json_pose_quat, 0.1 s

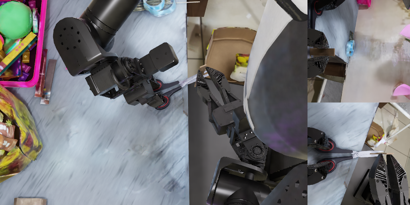R 251 -50 14, -36 -24 -90, -56 83 0, 27. L 146 -109 62, 55 -81 -21, -83 -56 1, 17. Camera 202 263 966, 6 -28 -96, -98 -20 0
{"right": {"position": [0.251, -0.050, 0.014], "rotation": [0.215, 0.283, -0.933, 0.063], "gripper": 0.027}, "left": {"position": [0.146, -0.109, 0.062], "rotation": [0.299, 0.687, -0.362, 0.555], "gripper": 0.017}}

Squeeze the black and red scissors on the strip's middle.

{"right": {"position": [0.252, -0.051, 0.013], "rotation": [0.215, 0.283, -0.932, 0.064], "gripper": 0.066}, "left": {"position": [0.147, -0.109, 0.062], "gripper": 0.002}}
